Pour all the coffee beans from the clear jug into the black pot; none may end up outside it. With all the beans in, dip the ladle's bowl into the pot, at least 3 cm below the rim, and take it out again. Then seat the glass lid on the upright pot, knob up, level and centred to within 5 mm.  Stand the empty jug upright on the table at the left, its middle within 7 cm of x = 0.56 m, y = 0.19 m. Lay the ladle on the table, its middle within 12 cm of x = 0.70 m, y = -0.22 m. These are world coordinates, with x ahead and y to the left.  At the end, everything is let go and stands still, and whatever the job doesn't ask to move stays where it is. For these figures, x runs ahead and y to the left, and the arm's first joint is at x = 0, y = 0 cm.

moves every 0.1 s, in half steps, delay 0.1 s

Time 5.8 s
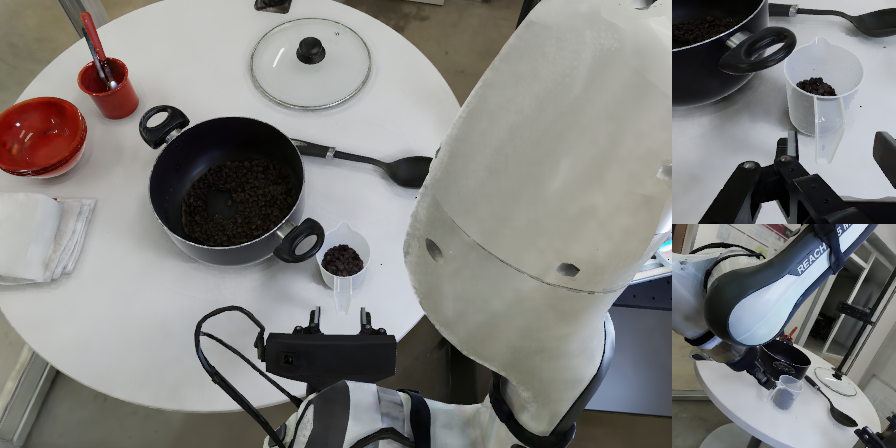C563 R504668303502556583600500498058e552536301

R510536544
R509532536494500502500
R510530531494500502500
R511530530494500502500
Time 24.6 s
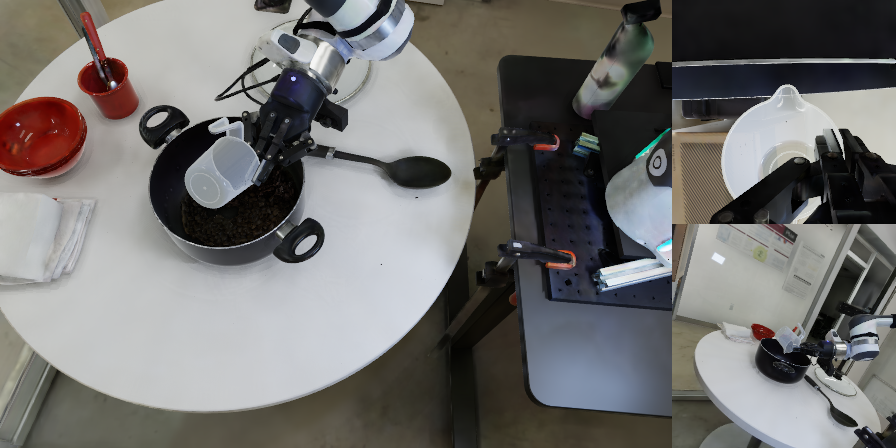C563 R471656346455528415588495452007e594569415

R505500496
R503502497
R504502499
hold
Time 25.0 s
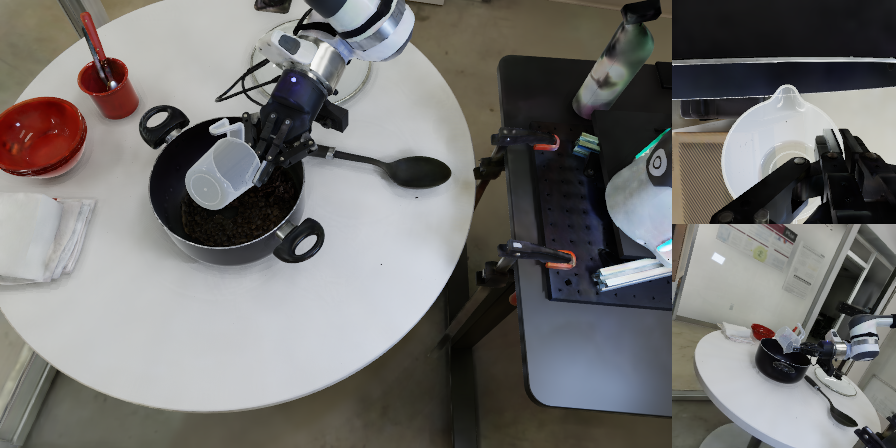C563 R471656346456528415588495453007e594569415

hold
hold
hold
hold
hold
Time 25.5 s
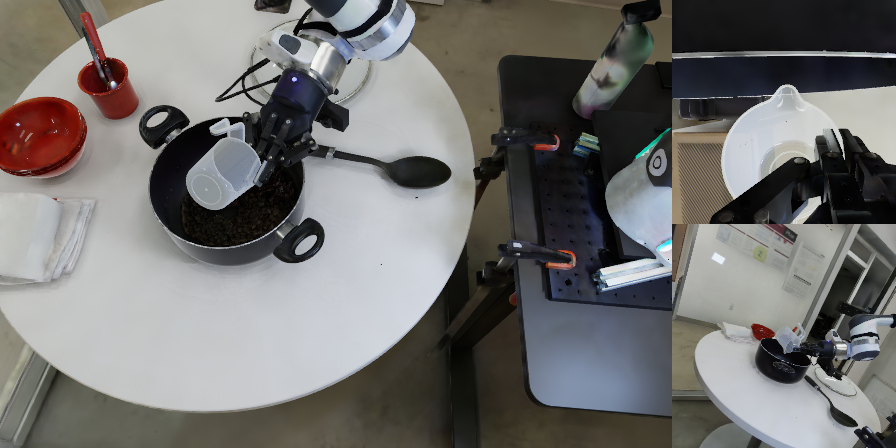C563 R471656346456528415588495453007e594568415

hold
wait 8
R501496489513498497493
R503490479525496495493
R508484465539494494493
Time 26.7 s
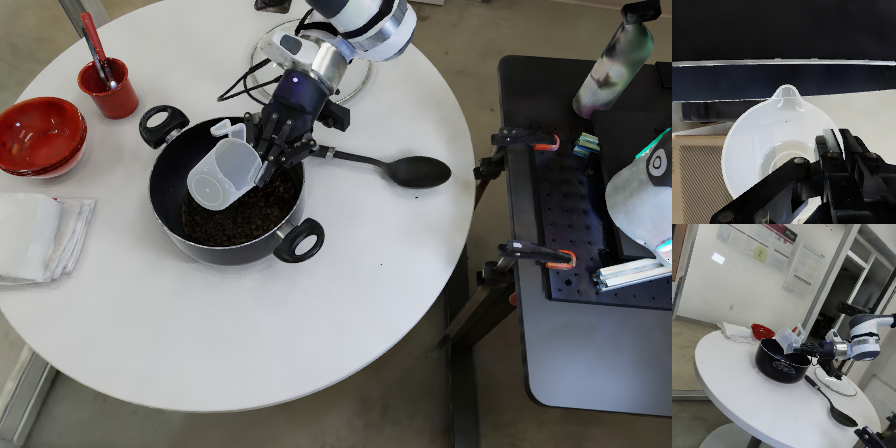C563 R472656346455530416588495452007e594566415

R508476457550490492493
R513474453556488490493
R516474453559488487493
R517476458561488486493
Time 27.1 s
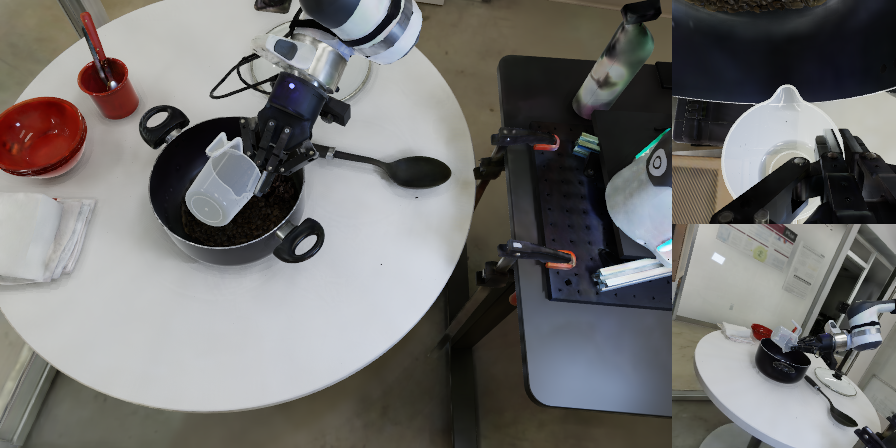C563 R472655340458548423589504454007e589554411

R518478459561490486493
R518480462562490487493
R519484466562492487493
R519488469564492486493
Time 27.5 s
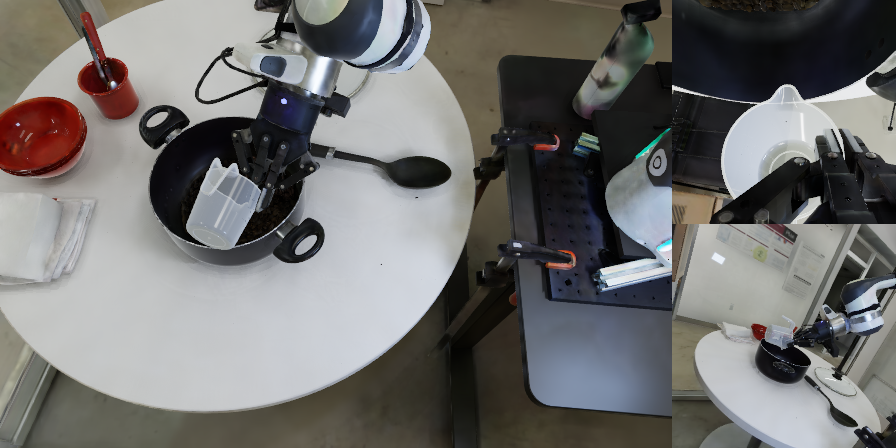C563 R474652332464569437591511460007e579534397

R517490470564492489493
R511488470564492489493
R510486468562494490493
R510488465560494492493
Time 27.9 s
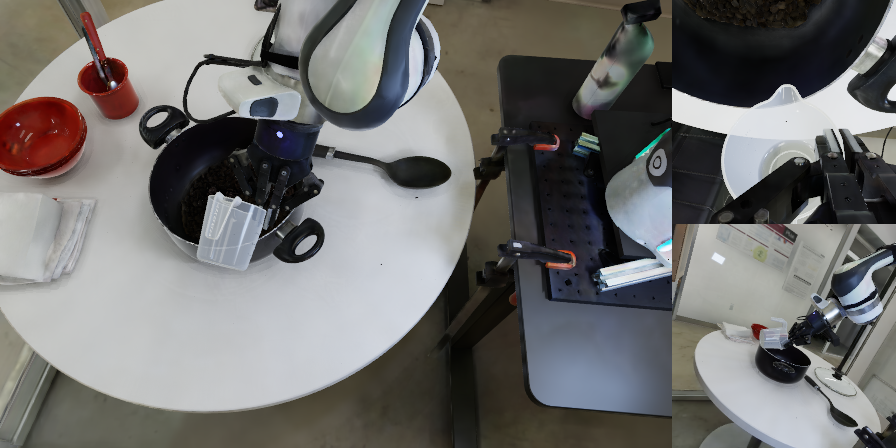C563 R477653326472586458594516469007e570517374

R510490465555496494493
R507490471541498497493
R511502470540498495493
R516516476538496492493
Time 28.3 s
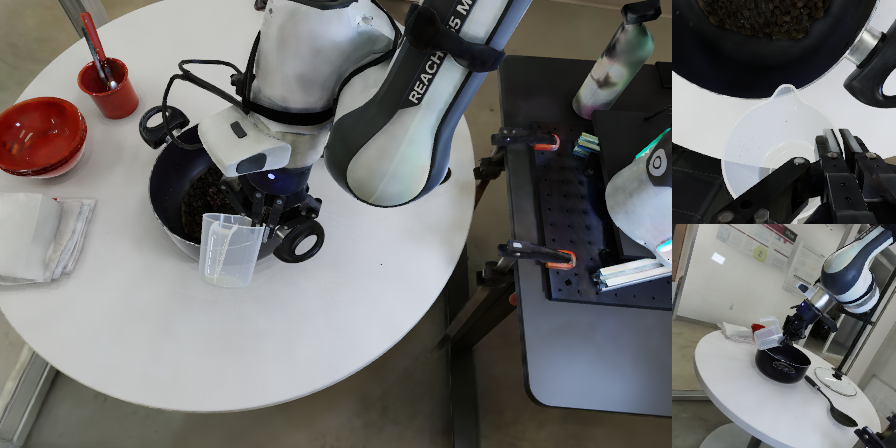C563 R477650321474595482595521477007e567507346

R519526482534498490493
R522534474539496488493
R521538472545496486493
R518544475553494485493
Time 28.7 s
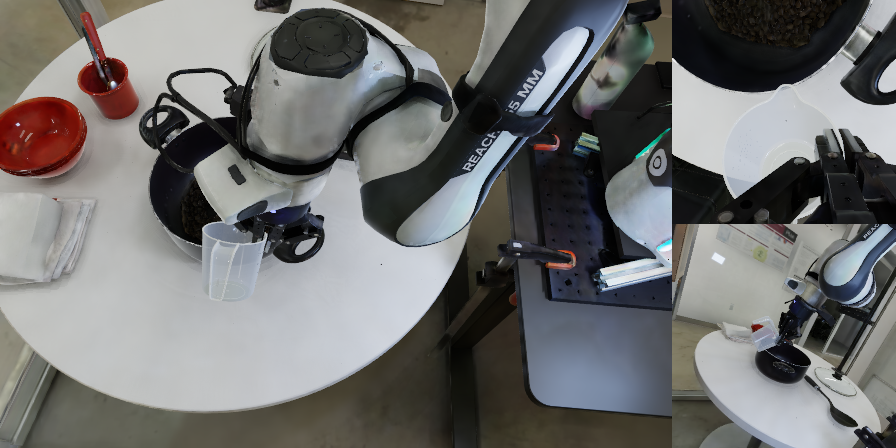C563 R478650318476597499596524484007e569506330

R512550474557494487493
R506562479559494487493
R500570487562494487493
R495574494565494491493
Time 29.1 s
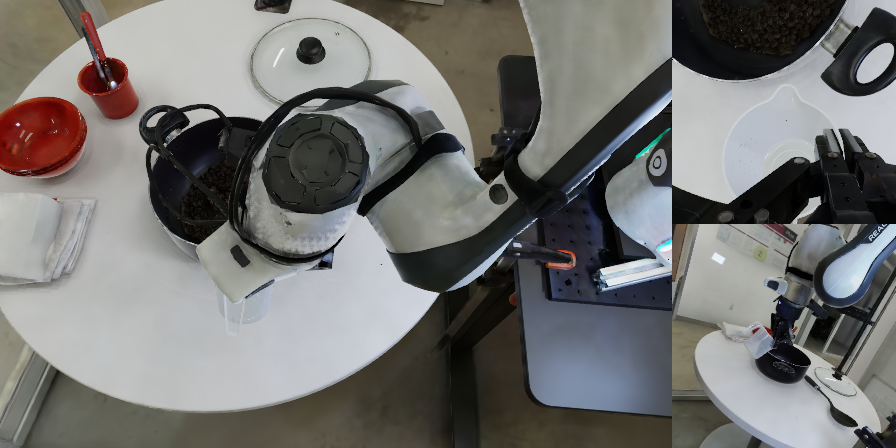C563 R482653311481596521597521492007e571508314

R489574499566494492493
R487572500567492494493
R484570500569492492493
R484570503561492496493
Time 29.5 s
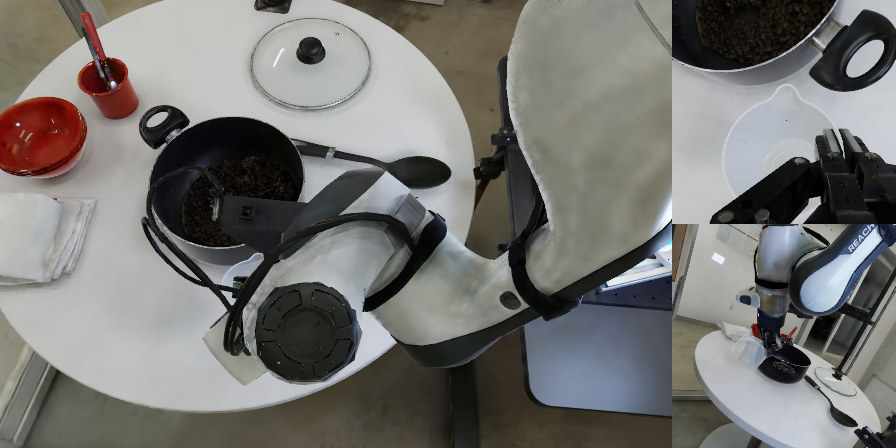C563 R484660308485588545599517501007e569516300

R481568505553494498493
R480564511544494500493
R480556517538496499493
R481544518531496500493
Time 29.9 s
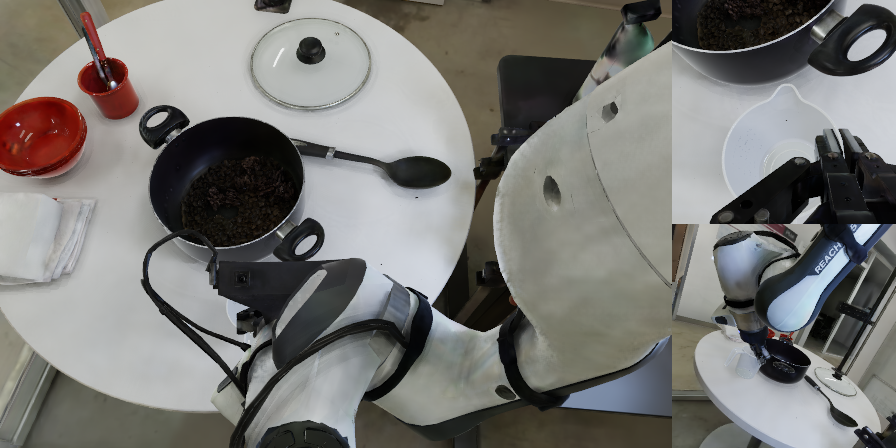C563 R484666305486578561599513507007e568526289

R484538518524496501493
R488536517520498502493
R492538519517498502493
R495538519517498502493
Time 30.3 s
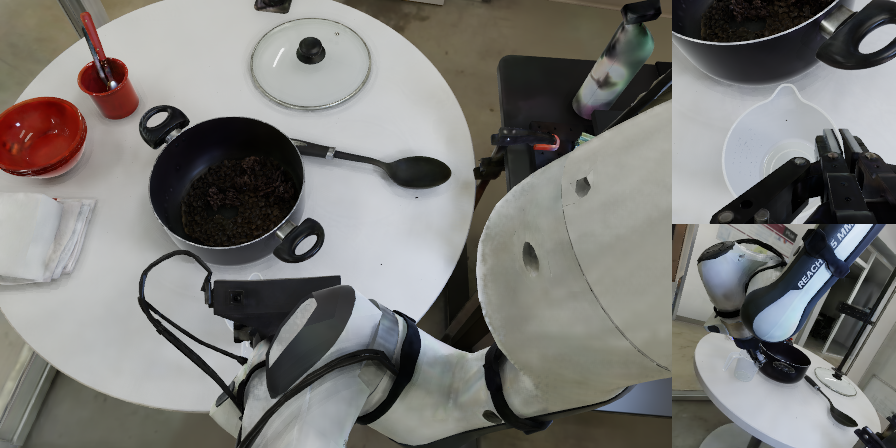C563 R483669305485575565599512508007e567532286

R497540518517498502493
R498536517514498501493
R497532515514498501493
R499528514514498501493
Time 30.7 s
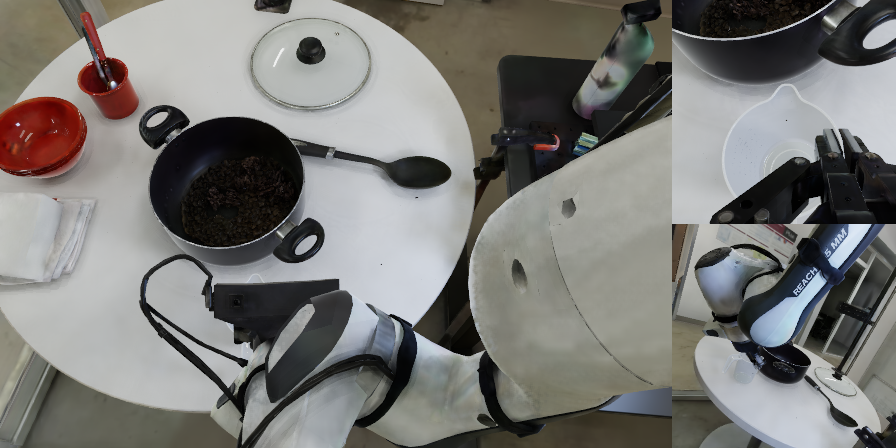C563 R482671305485574566599512509007e566534285

R499526514514498501493
R500524516514500501493
R501524514514500501493
R502524512511500501493
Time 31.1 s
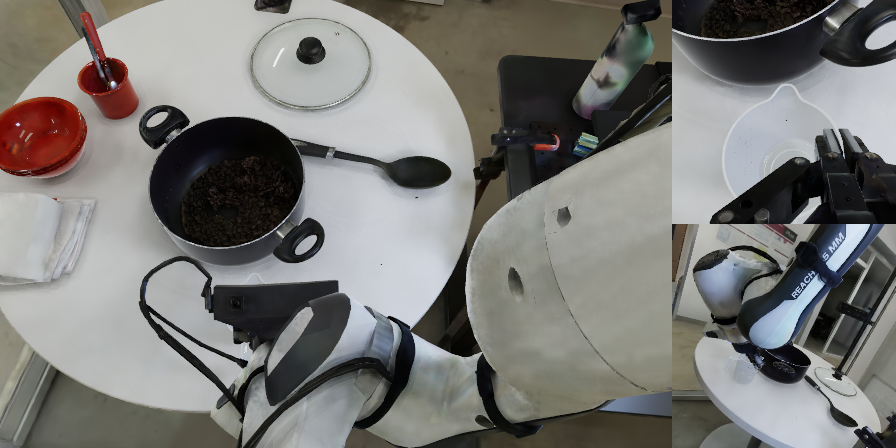C563 R482672306485572567599512509007e566535284

R501518507507498499493
R500510503
hold
hold
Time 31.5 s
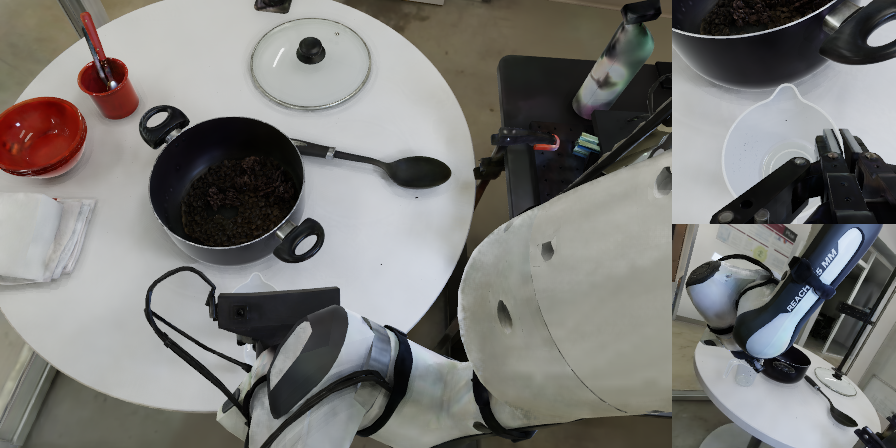C563 R482675307484569571599512510007e565538283

hold
hold
R501502502497500500527
R501502502497500500527
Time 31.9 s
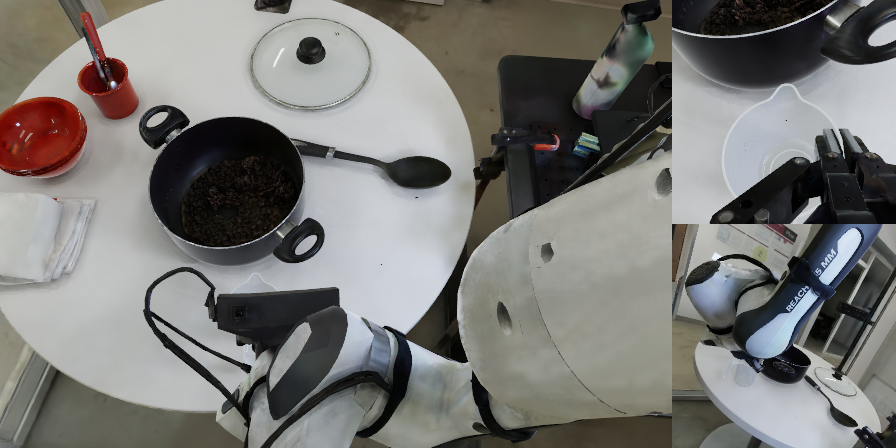C563 R482675307484569571599512510007e565538283

R501502502497500500527
R500500500497500500517
R500500500497500500508
hold
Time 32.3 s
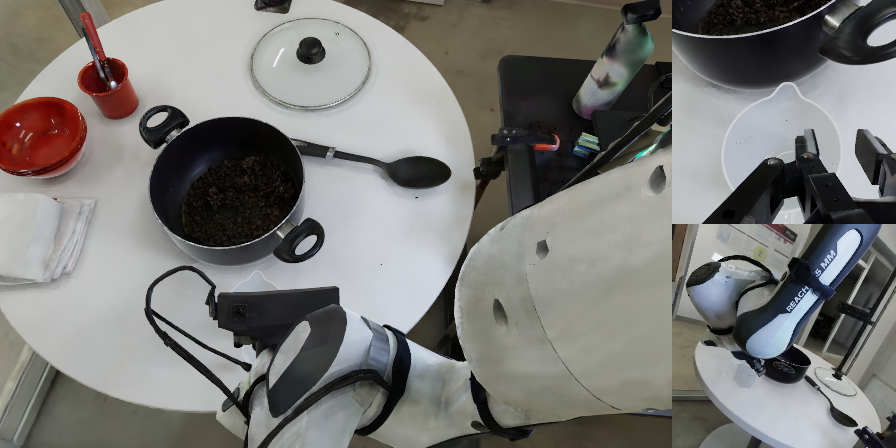C563 R482675308485569571599512510034e564538283

hold
hold
hold
R503496500
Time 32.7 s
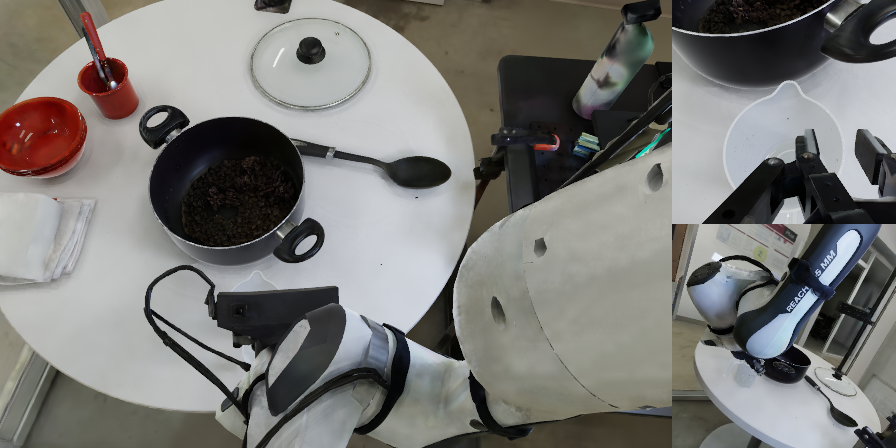C563 R482675307484570570599512510034e564538283

R503496500
R503496500
R506474492
R509450482
R520424489492494494500
R531404503487488487500
R544406531478480479507
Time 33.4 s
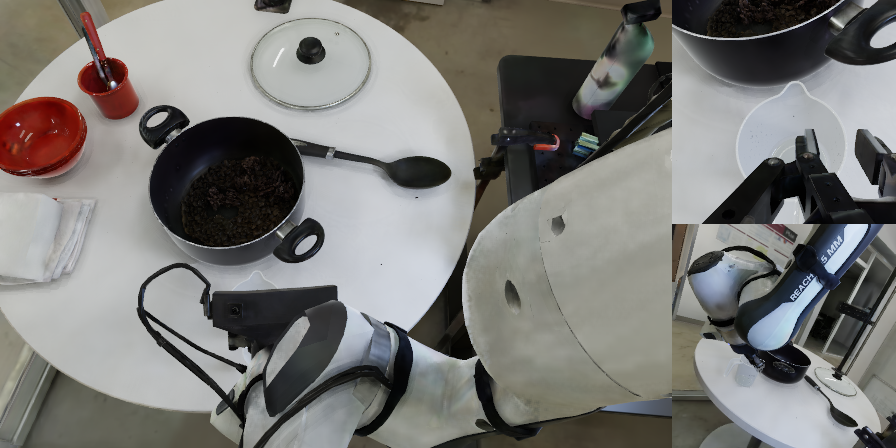C563 R481670305484572568599512511034e566533286

R550418555468474474507
R554432575463470471510
R557442585462470469500
R557450585462468469508
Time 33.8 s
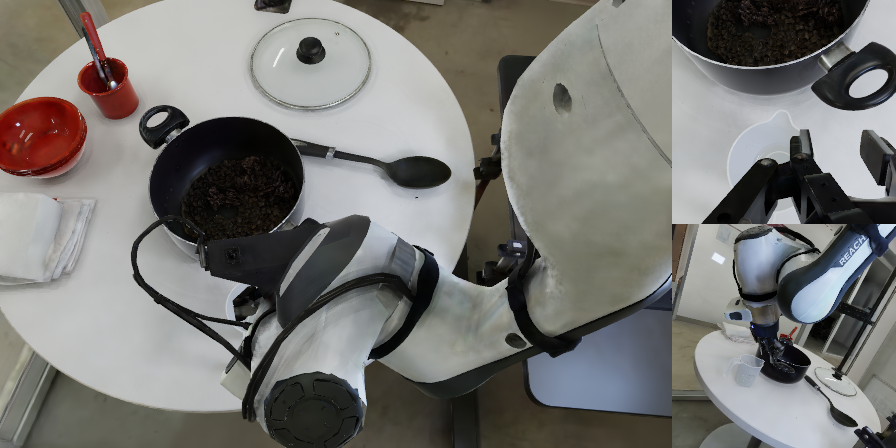C563 R485660312485582555598504521043e569518298

R556454581463466471500
R552460576466464474505
R548466577467462476500
R542474577470460476500
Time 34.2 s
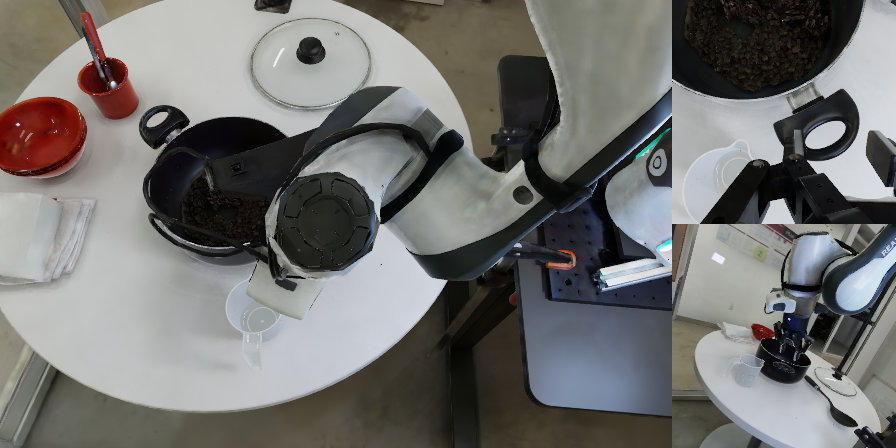C563 R491654326489592538593496537050e572507316

R539480579471460477500
R533488581475458482500
R528494584479458484500
R526506582481456487500
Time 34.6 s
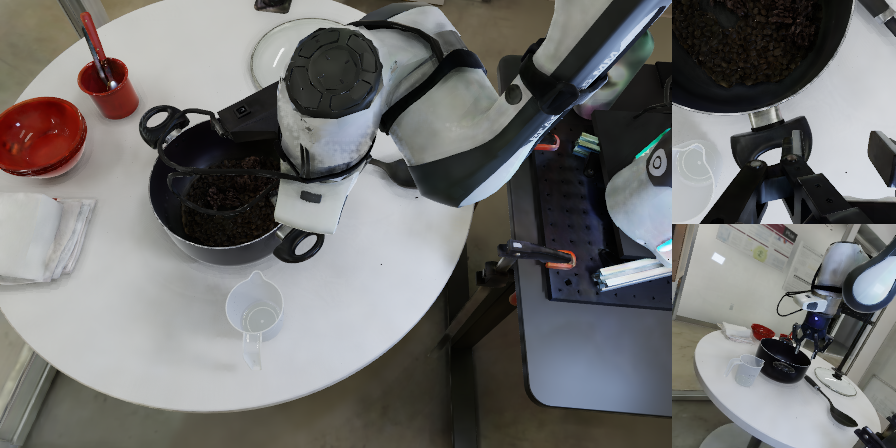C563 R496652339493597523583492555051e575502329

R523514582483456488500
R524524579484456490500
R524530579485456489500
R524536579487456490500
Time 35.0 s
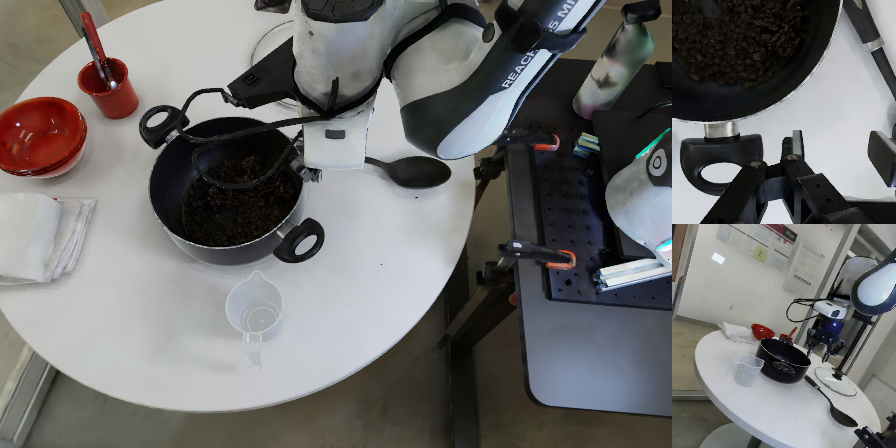C563 R500653353495599514569493572051e575501338

R521544579488458492500
R520554577486458493500
R517558571488462492500
R511550551491470495500
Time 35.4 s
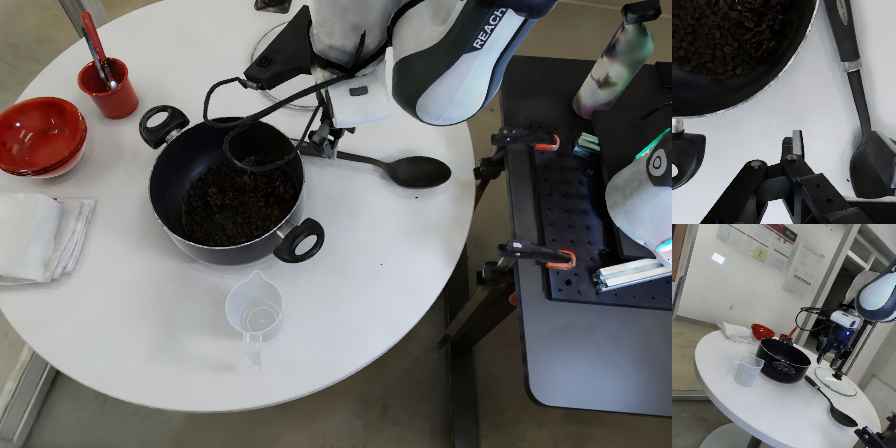C563 R504657365497600508552495585051e574503346

R503544541492474496500e478530568
R498540533492478496500e481530568
R497538534493480495500
R498536535495482497500
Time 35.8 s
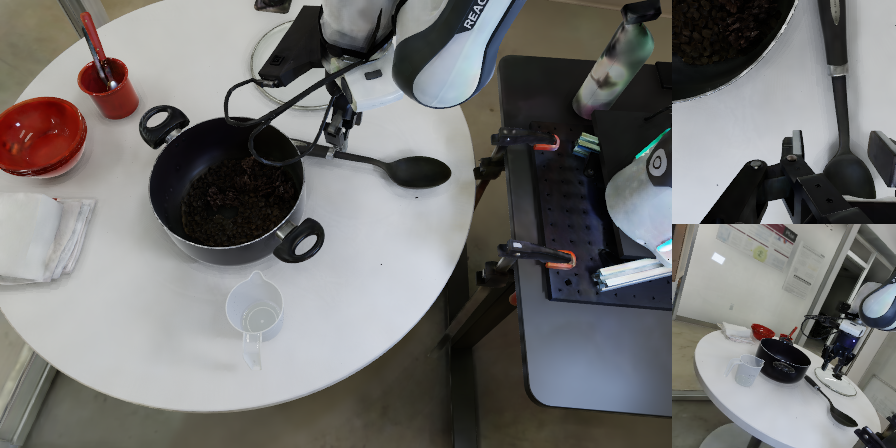C563 R507661372498600504541498591051e573505354

R496534529495484497500
R494532521495486497500e489528553
R494530518496488498500e492526553
R495530519497490497500
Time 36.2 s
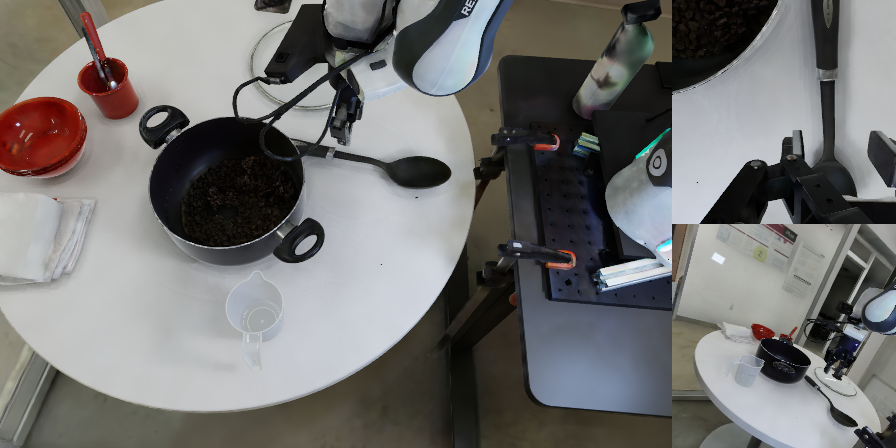C563 R508664376498600502534499594051e573507360

R498530520496492495500
R496528517496494495500e493528548
R493524511496494495500e496526545
R495522509498498494500
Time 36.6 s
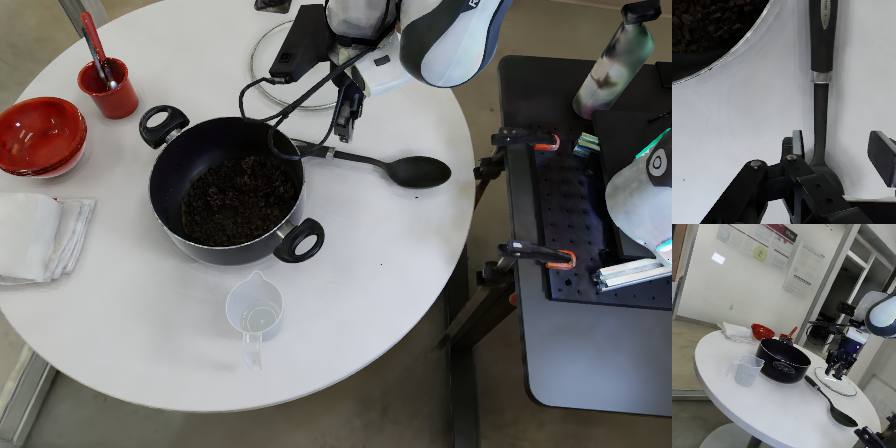C563 R508665378497600501529500596051e574508365

R496520508498502494500
R495518504498502494500
R496516501499502493500
R496516501499502493500
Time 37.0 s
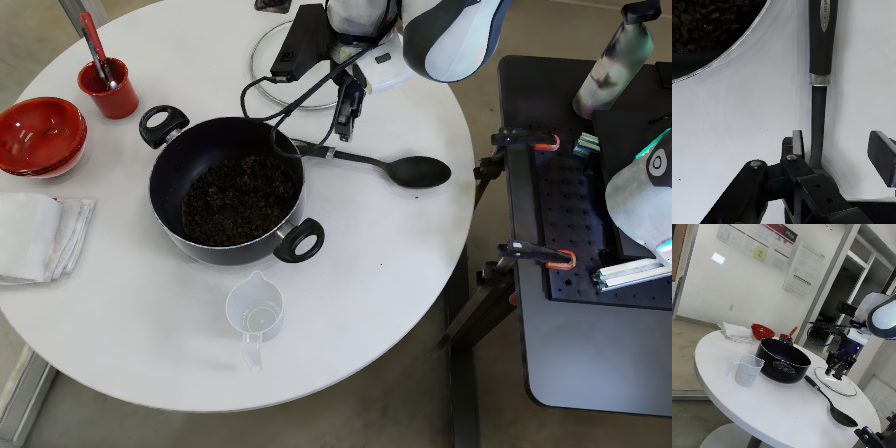C563 R508666379497600500528501596051e574509369

R497514503
R497512503
R498508501
hold
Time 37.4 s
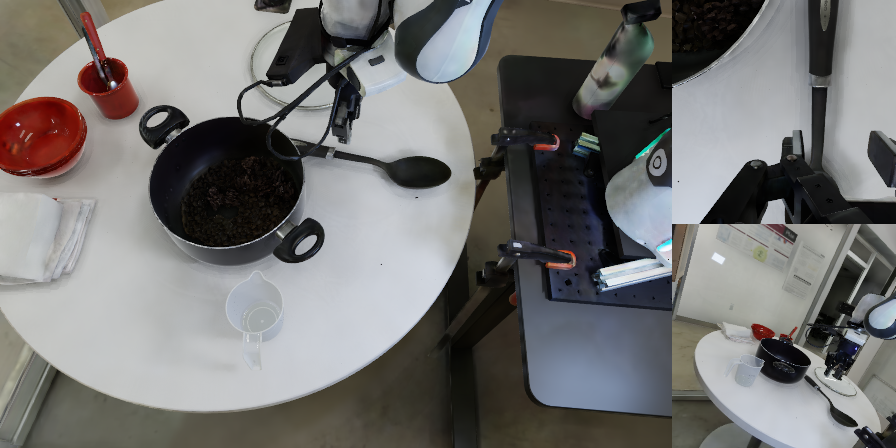C563 R507668379500600500529500596051e573511370

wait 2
R503496500
R503496500
R503496500
R503496500
R503496500
R503496500
R503496500
R503496500
R504496502
R504498502
R504498502
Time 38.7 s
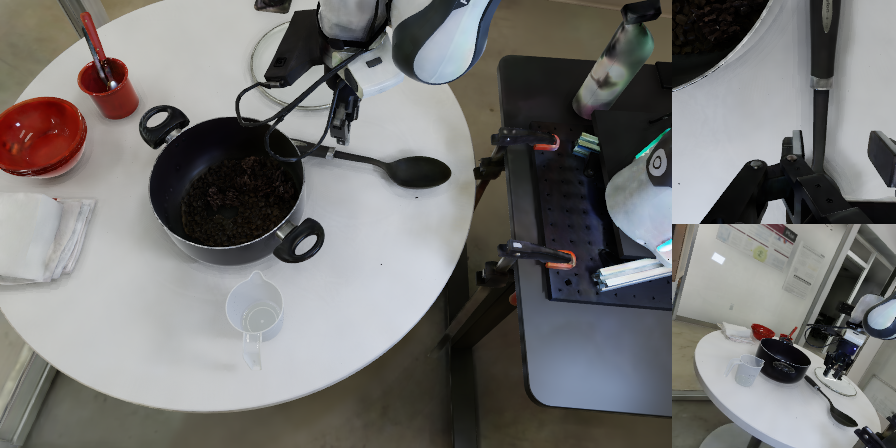C563 R507668379500600500529500596051e573511370

R506500501
R504500499
hold
hold
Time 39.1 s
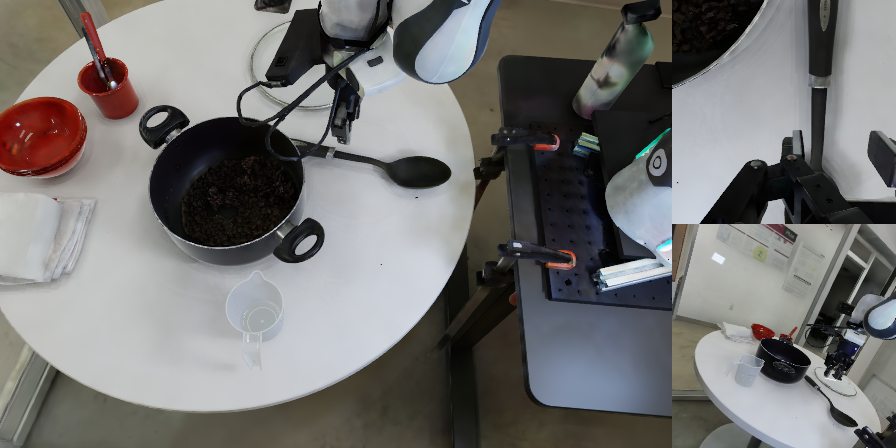C563 R507668379500600500529500596051e573511370

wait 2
R497526500
R496550501
R493576498
R486590496e451572548
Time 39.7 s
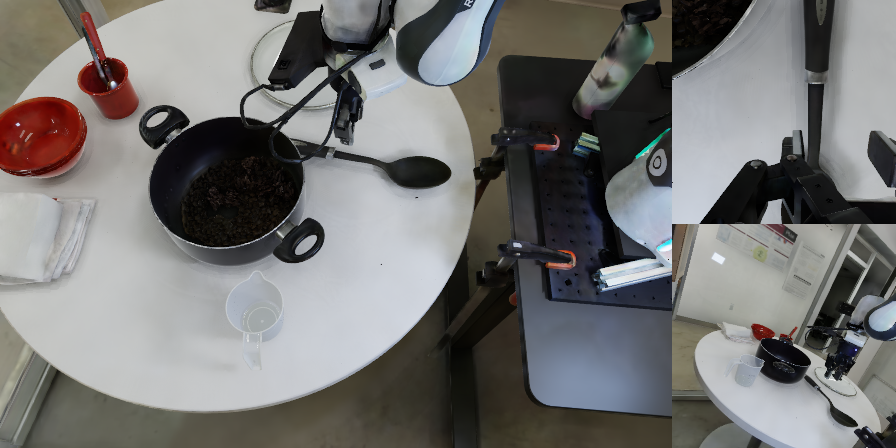C563 R509670380501600501529498596051e572512370

R480582498e459570554
R477576501495500507500
R476568502495500507500
R476560502495500507500
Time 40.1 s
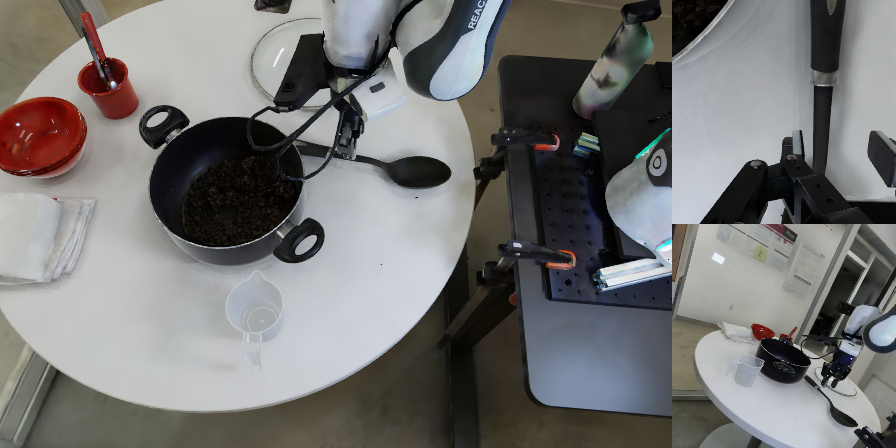C563 R510679379502600502528497596051e567518373

R476554499495500507500e477552535
R476548496495500507500e480548532
R476544496495500507500
R480536498495500507500
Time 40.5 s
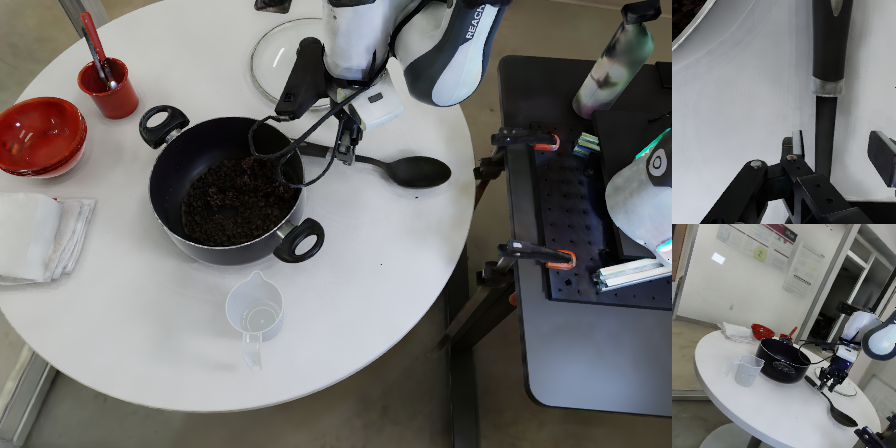C563 R509684379502600502528497596051e564522375

R480534498495502507500
R480534498495502507500
R482536497494500505500e486538524
R481534495495500504500e488536523
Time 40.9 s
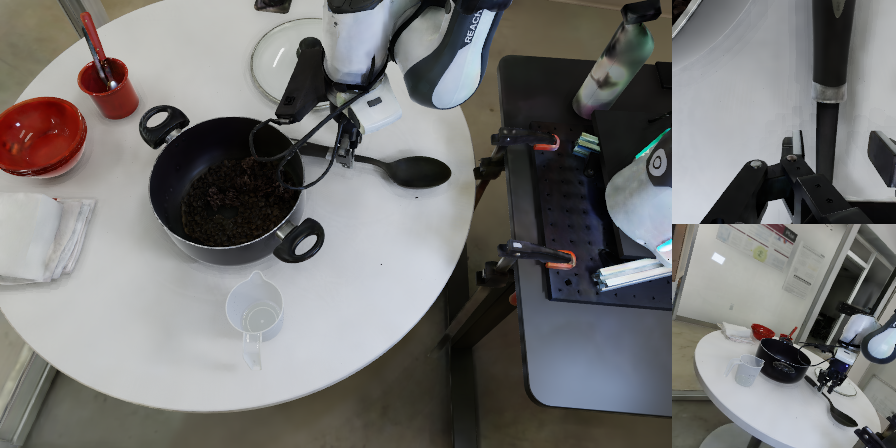C563 R509686380502600502528498596051e563525377

R481530495497500505500
R483526496497500505500
R485522497495500504500
R485520497494500505500
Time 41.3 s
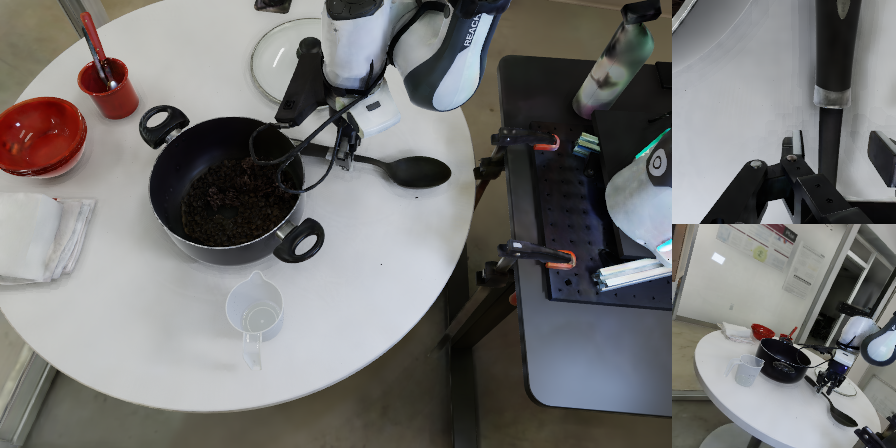C563 R509688380502600502528497596051e562526377

R483518496494500505460
R486516496494500505460
R491512495495500504460
R493506495497500503461
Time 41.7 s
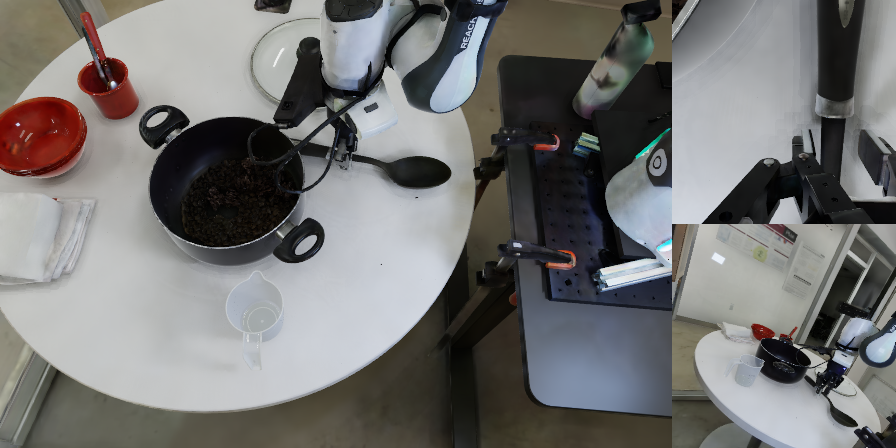C563 R508690380501600501529499596033e562528378

R495500497498500501471
R497496497500500500481
R499496498500498500483
R502496499500498500484
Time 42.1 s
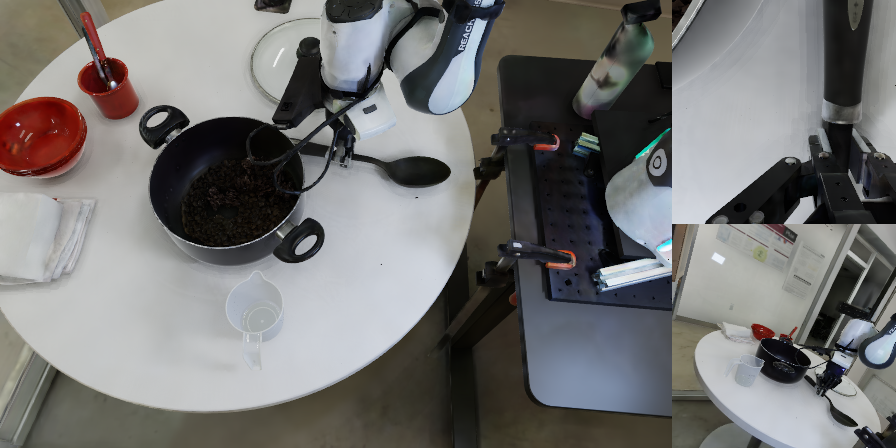C563 R507691379500600500529500596016e561529380

R503496500500500500484
R504498502
R504498502
R503498500
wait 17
R498458504503510500490
R496416508506520501490
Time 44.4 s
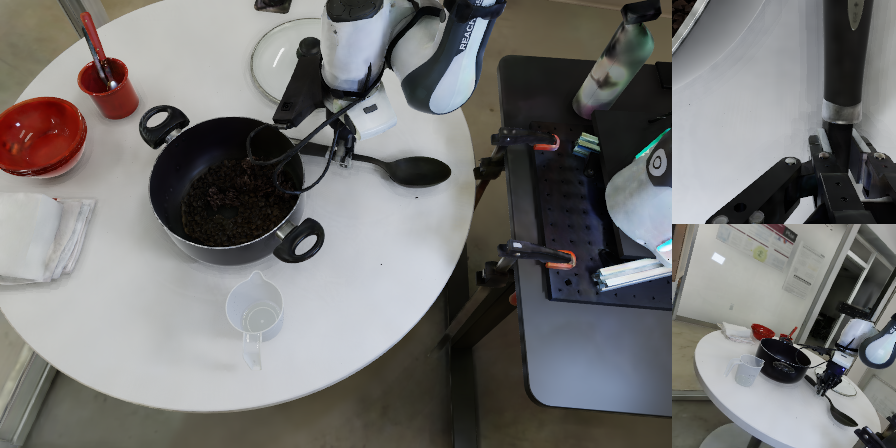C563 R507690379499600500529500596016e562528379

R495404512508536501490
R496406514512550498490
R501422514513556497490
R502438512512560495490
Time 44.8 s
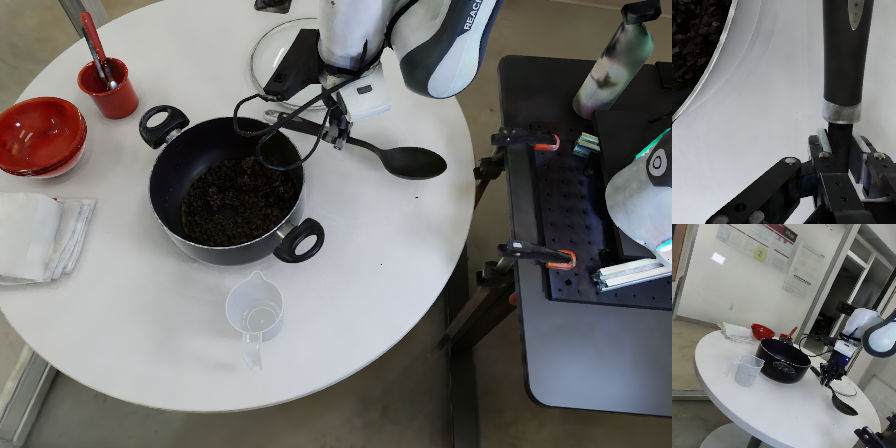C563 R504679382497600503543498590016e566520375

R500448510512562495490
R499452511513562497490
R496452511513562497490
R493452511513562497490
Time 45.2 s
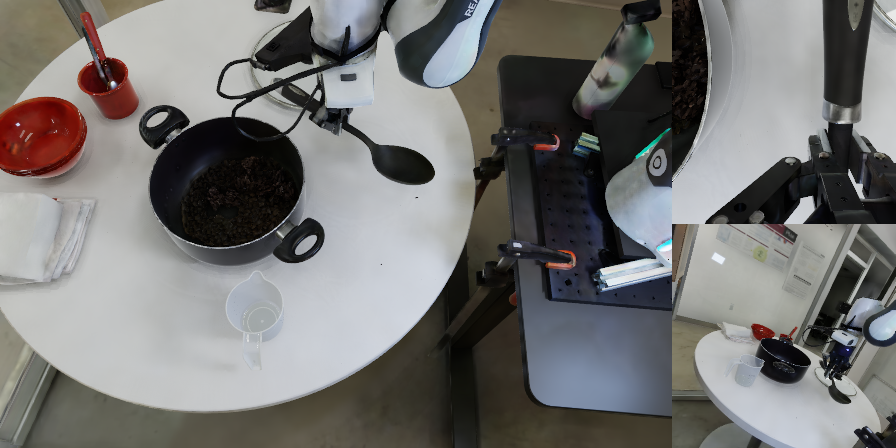C563 R503671383498600509566495575016e569514369

R492452509515564496490
R488452507516564497490
R484452506514562499490
R481454505514562499490
